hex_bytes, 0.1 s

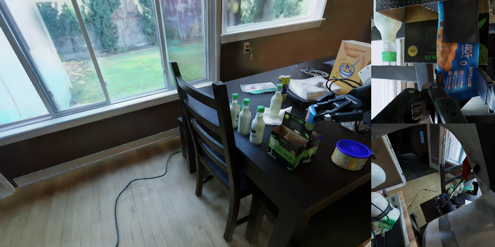R 371 309 481, -94 33 2, -3 0 -100, 38. Camera 494, -4 54 84, 100 8 0

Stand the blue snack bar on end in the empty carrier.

843802812800800800B72
